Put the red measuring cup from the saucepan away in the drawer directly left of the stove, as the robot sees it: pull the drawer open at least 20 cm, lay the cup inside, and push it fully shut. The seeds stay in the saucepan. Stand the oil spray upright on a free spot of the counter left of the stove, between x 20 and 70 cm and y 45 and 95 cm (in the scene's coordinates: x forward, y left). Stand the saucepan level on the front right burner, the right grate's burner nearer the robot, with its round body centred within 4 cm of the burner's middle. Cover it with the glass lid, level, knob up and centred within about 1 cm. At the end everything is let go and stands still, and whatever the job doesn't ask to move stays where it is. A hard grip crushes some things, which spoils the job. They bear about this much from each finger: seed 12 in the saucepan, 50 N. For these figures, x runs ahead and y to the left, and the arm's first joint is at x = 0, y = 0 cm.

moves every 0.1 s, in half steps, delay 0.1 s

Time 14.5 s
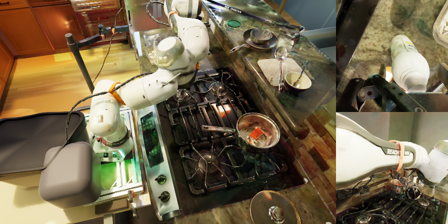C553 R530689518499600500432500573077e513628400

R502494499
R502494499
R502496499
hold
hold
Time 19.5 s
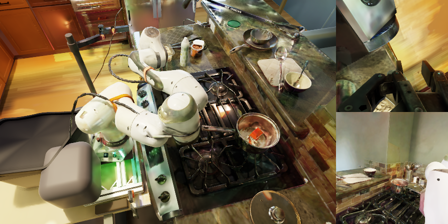C553 R460707479473591532407467515033e518640346

R452520553526490479500
R450530557529488475500
R455518548526490479500
R455522548527488476500
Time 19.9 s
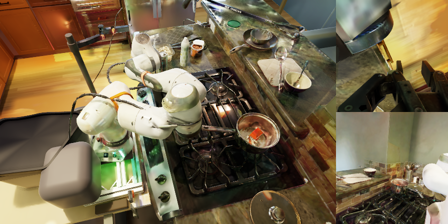C553 R454714482478591536404473509033e520640354

R456524552529488471500
R452530553530488468500
R447536556530486467500
R444538559529484465500
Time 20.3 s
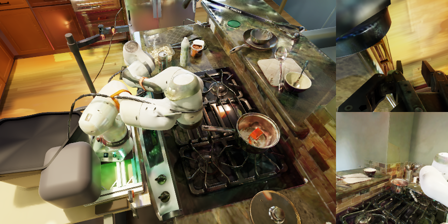C553 R447726486489590542401488501033e522640367

R453530560528486467500
R460532568522486463500
R466534576518486458500
R471522574516488464500
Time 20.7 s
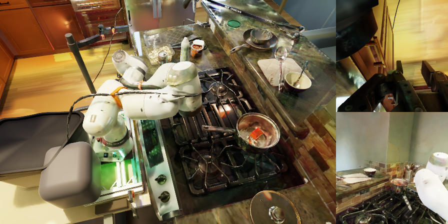C553 R442737490501589546400505493033e521640383

R473524582509488462500
R478526586503490458500
R489526591495492455500
R490524592488494453500
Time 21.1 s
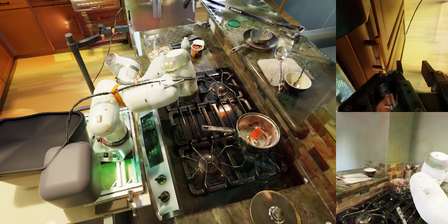C553 R442747496518589542404525488033e516640401

R484506578492494469500
R487502570491494467500
R495502558491496467500
R497502546493496471500
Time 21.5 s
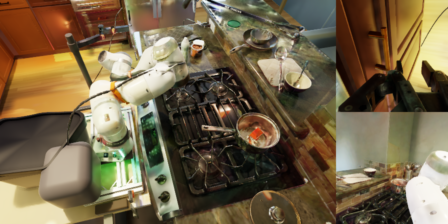C553 R443751503533588535409540485033e508639417

R496500538494496470500
R495498530497496467500
R495496526498496468500
R484490524502494478500
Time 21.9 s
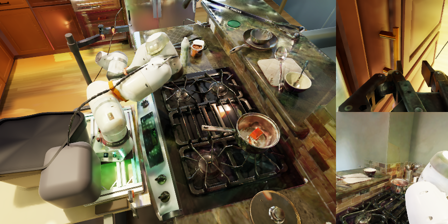C553 R447754505548583530417554484033e501639426

R482486520503496481500
R485484517505496481500
R487486512506496478500
R487486510506496478500
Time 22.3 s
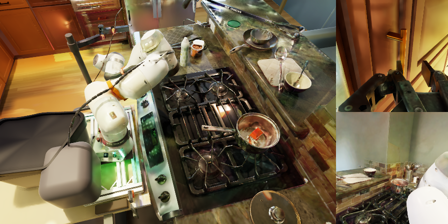C553 R450755505557577529424563482033e496639431

R481486512508498482500
R474486515510498487500
R468484517510496494500
R466486518510496498500
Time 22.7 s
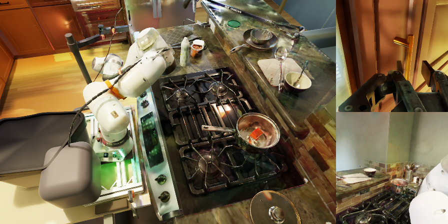C553 R452755505565571529431570482033e492639434

R466486518509496501500
R466486518509496501500
R469488514507496501500
R475490512505496502500
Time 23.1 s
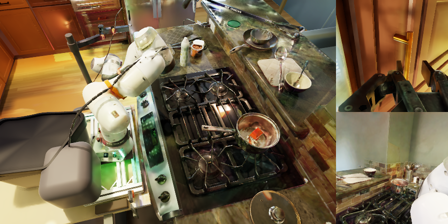C553 R451755506565570530432571483033e491638435

R485492506
R494498502
hold
R503504497
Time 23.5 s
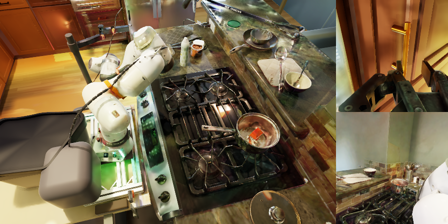C553 R448753507564569533432571484033e489638436

R502504495
R502504495
R500504496
R499504496
R497504497
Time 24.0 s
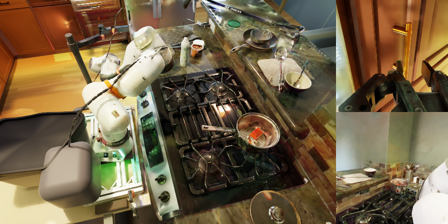C553 R449753507564569533432571484033e490638435

R497504497
R497504497
hold
hold
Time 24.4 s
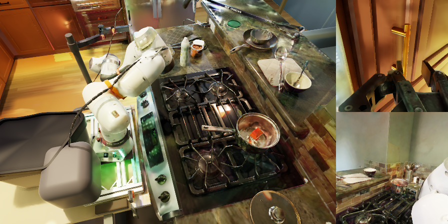C553 R448754507564570533431571484033e490639435

hold
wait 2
R520518512
R541538522
R553552526
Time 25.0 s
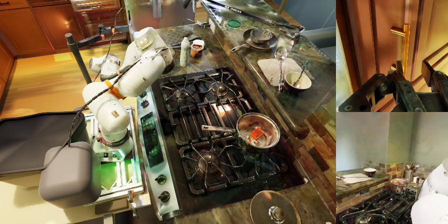C553 R449754507564569533431571484033e491639435

R552560527498500501490
R543560528496500501491
R510546520498498505490
R481532512497498508500
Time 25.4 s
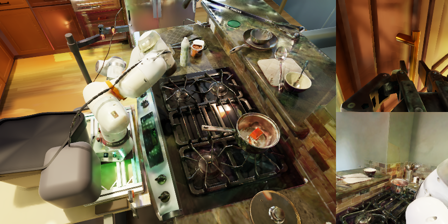C553 R457760509565569533432572485023e493643434

R454520503496496512500
R439512499496496517500
R413510494495496526500
R398510487493496531500
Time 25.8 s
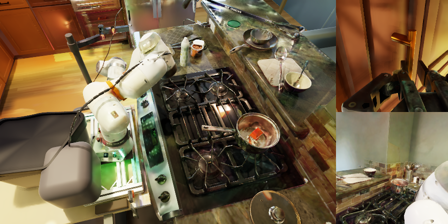C553 R454762510562571533429569485020e494645434

R394512482492496533500
R414514485494496528500
R428514486495496526500
R438514486494498524500
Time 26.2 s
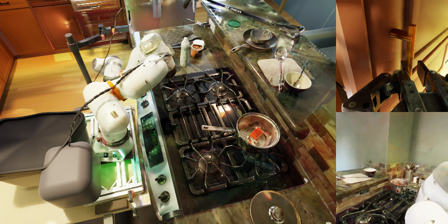C553 R443761508554577533423561482020e494646434

R443514486494500522500
R445514486494500522500
R447514487495500519500
R447514487494500517500
